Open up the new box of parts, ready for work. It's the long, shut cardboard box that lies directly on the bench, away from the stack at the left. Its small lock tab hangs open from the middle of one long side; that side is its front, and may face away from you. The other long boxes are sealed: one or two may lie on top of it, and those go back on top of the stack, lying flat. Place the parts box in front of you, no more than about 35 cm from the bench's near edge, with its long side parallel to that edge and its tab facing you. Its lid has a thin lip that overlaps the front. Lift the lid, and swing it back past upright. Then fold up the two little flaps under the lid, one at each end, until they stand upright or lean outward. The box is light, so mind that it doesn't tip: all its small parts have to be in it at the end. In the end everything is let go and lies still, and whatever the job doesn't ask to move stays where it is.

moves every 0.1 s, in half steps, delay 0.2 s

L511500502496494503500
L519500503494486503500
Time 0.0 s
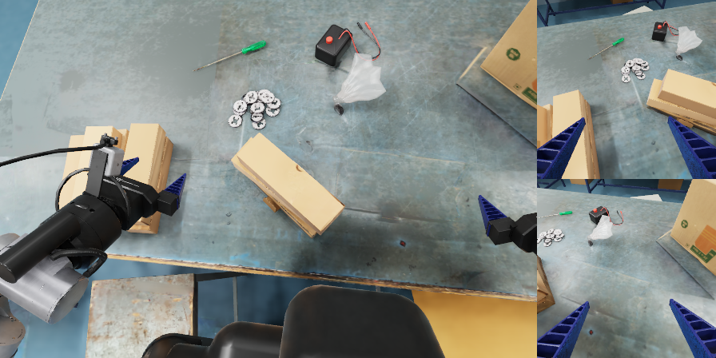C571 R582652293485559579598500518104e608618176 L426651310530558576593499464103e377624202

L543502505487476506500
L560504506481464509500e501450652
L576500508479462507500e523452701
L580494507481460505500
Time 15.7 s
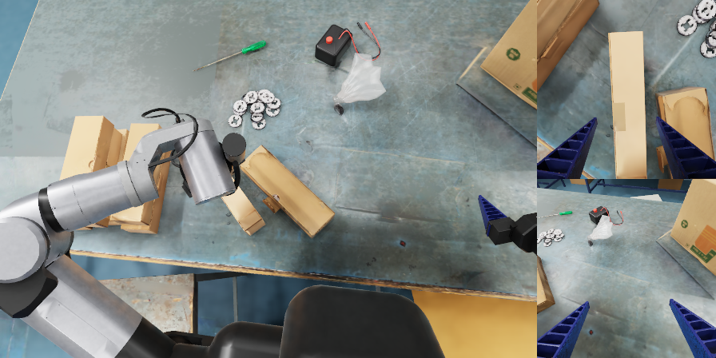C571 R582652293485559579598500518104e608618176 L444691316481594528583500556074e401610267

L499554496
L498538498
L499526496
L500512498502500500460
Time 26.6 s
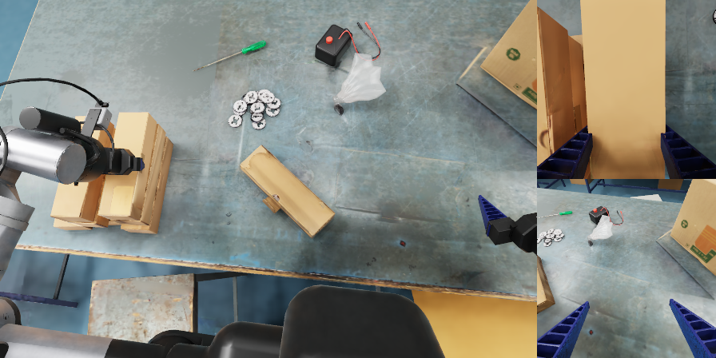C571 R582652293485559579598500518104e608618176 L392686325503594534600500493069e379617239

L502502500498500500513
hold
hold
hold
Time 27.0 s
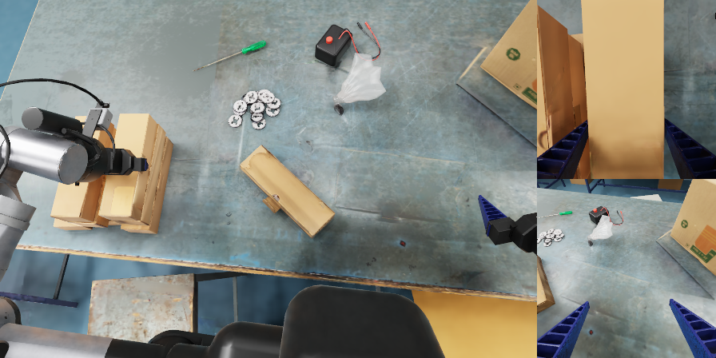C571 R582652293485559579598500518104e608618176 L391686325502594534600500493085e379617239

hold
R490504502496508501500 L500488498
R480510501492518499500 L498474498
R454522503483534497500 L501450504
R438530504477548496500e547478689 L501438504
R420530509475558498500e522466760 L503448506
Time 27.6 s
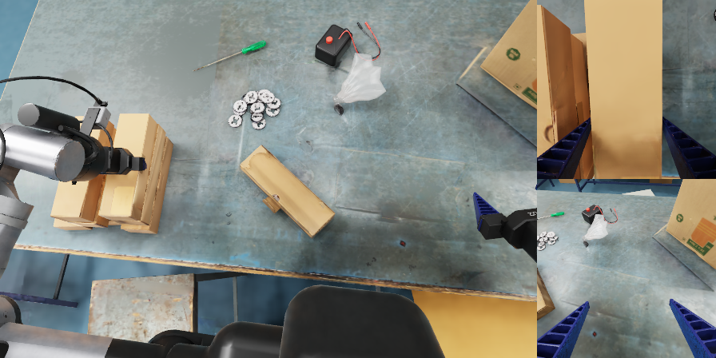C571 R579654293493563578600502507104e609615183 L391683324502595533600501494085e379617240

R413526512474568500500e467450793 L503466504
R409528513472574503500e415442783 L502484502
R405528514472578505500e374446744 L502494502
R404532510471574509500e362456683
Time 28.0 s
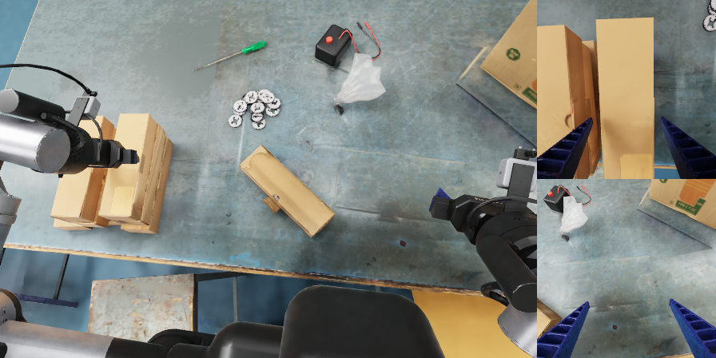C571 R567661294516576563596503472104e611610219 L391675324502594533600500494085e380616240

R414532508474568512500e375470618
R426530508481564517500
R429530510483562519500
R426532508485560523500
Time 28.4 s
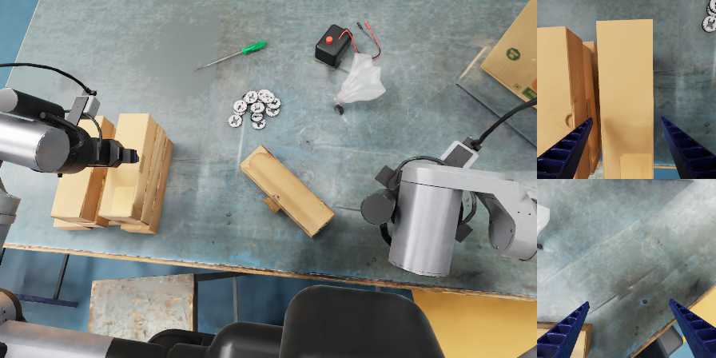C571 R548668295534588533569501428104e588602253 L391674324502594533600500494085e380616240

R426534508488562524500e441490524
R424536508490560526500e450488514
R427530514494562525500
R427532510496562527500
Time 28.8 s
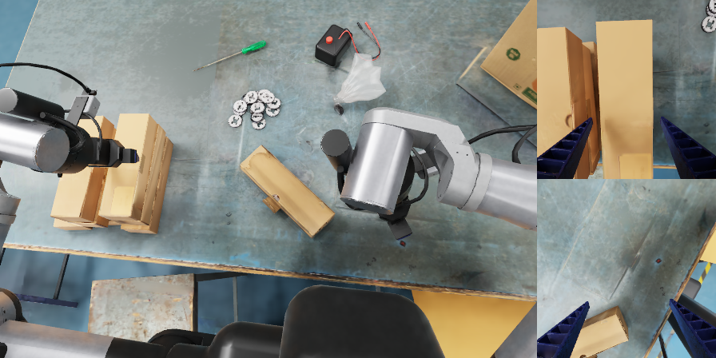C571 R532675296527596509530501405104e574603262 L391674324502594533600500494085e380616240

R427534510498560527500
R424534508502558526500
R424536508505560528500
R426536506508558527500
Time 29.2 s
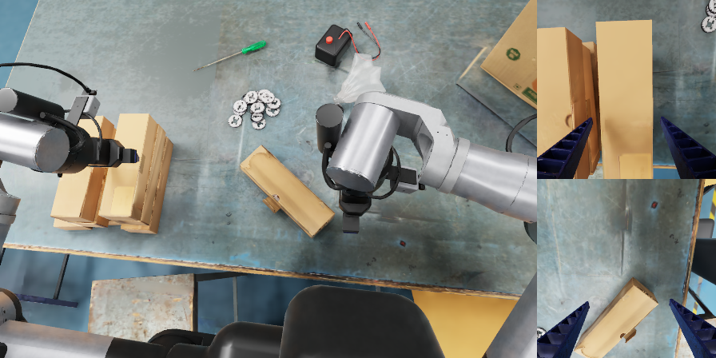C571 R516681298509600500484501401104e570604265 L391674324502594533600500494085e380616240

R428536506510558525500
R434532505511552518500
R442528503512544514500
R460518503510528511500
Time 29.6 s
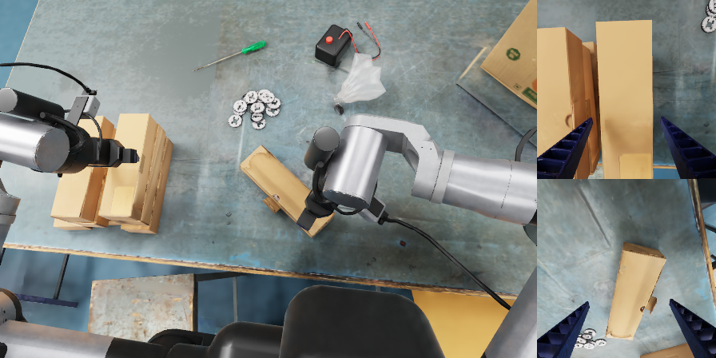C571 R500688300490599507442500419104e569605266 L391674324502594533600500494085e380616240

R478512500505514505500
R490506500503508504500
R498502498
hold
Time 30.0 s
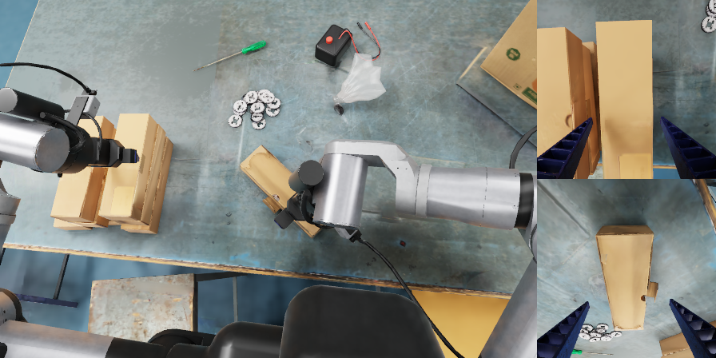C571 R493692301485598515427499431104e566604266 L391674324502594533600500494085e380616240

hold
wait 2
R503518504
R503538506500498500500
R506566501
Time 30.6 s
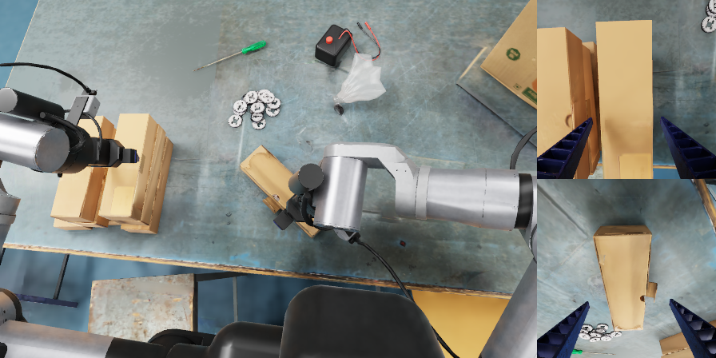C571 R492692301485598516427500432104e565604266 L391674324502594533600500494085e380616240

R504580499
R503576495
R501564494
R501544496
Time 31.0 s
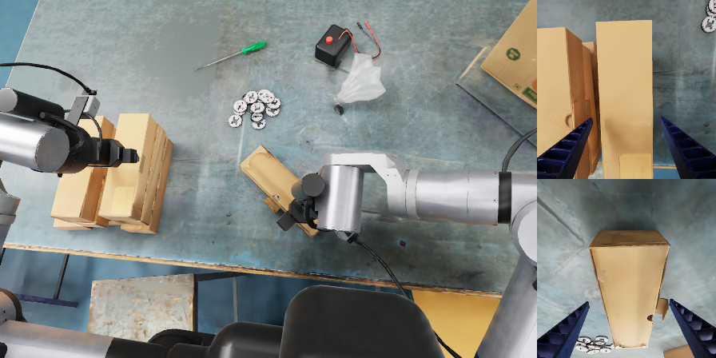C571 R493705303485598516428500431104e565609269 L391674324502594533600500494085e380616240

R501530496e504528512
R500514498500498498465e508524509
R499504494498498500465
R498500498500500500478
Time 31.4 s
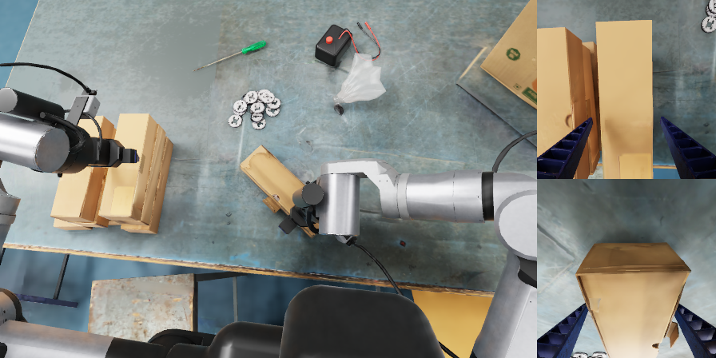C571 R494713302485598515428500431097e564613271 L391674324502594533600500494085e380616240

R500502500500500500491
R498488498500500500491
R500476498500500500491
R498468500
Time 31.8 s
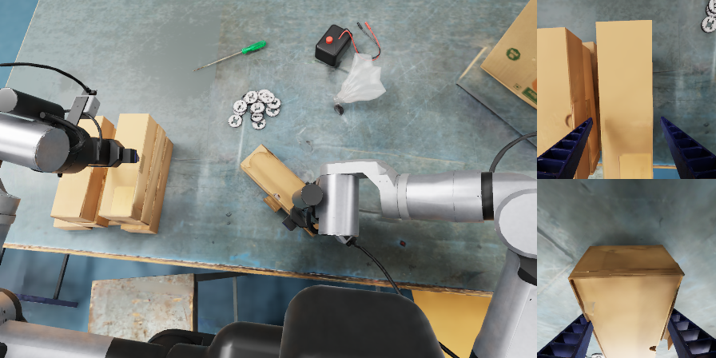C571 R493713302485598515428500431079e564615271 L391674324502594533600500494085e380616240

R498466500e512498496
R498478500e508502499
R498494500
hold
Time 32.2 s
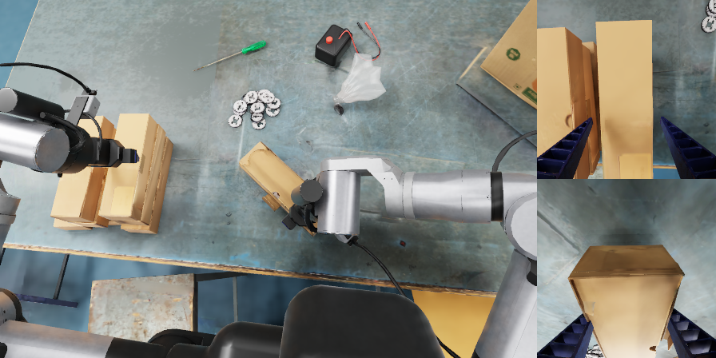C571 R493707302486598515428500431079e566613271 L391674324502594533600500494085e380616240

hold
R511500506498494500490
R522500511498490500490
R549500524500480500490
R570500531500468500490
